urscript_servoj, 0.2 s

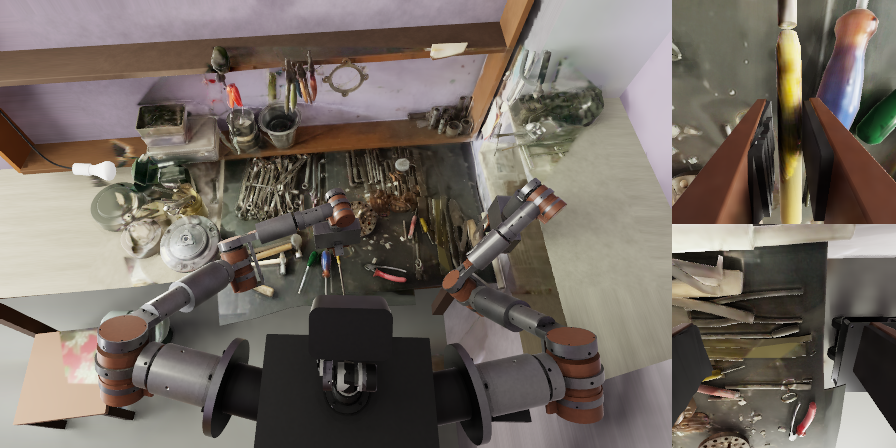R joints -52 97 137 -113 -39 131 38, 461 -447 184, 1 1 -100, -100 0 -1, 72. L joints -141 -103 151 -57 -44 94 100, 464 28 80, -9 -3 -100, -18 98 -1, 13. Camera -149 17 1300, 51 1 -86, 3 -100 0
servoj([-0.9141, 1.6978, 2.3835, -1.9772, -0.6783, 2.2832, 0.6609]) # right
rq_move(0) # right
servoj([-2.4639, -1.7919, 2.6398, -1.0008, -0.7696, 1.6331, 1.7452]) # left
rq_move(208) # left

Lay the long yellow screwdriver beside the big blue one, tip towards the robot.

servoj([-0.9160, 1.6945, 2.3859, -1.9767, -0.6783, 2.2832, 0.6588]) # right
servoj([-2.4746, -1.8082, 2.6212, -0.9164, -0.8069, 1.6057, 1.8691]) # left
rq_move(255) # left
